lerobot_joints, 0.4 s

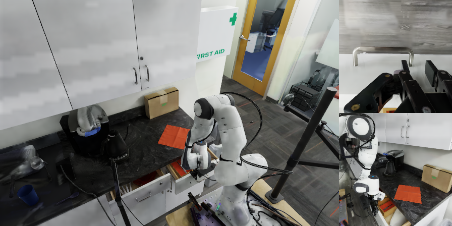R joints -9 42 10 -152 26 194 -31, 320 -26 117, -5 0 -100, -6 100 0, 31. Camera -352 551 1360, 71 -36 -61, -46 -89 0
{"j1.pos": -9.4, "j2.pos": 42.2, "j3.pos": 10.0, "j4.pos": -152.4, "j5.pos": 26.5, "j6.pos": 194.1, "j7.pos": -30.9, "grip.pos": 35}

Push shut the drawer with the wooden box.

{"j1.pos": -10.9, "j2.pos": 44.9, "j3.pos": 12.9, "j4.pos": -144.8, "j5.pos": 26.3, "j6.pos": 199.6, "j7.pos": -30.1, "grip.pos": 35}
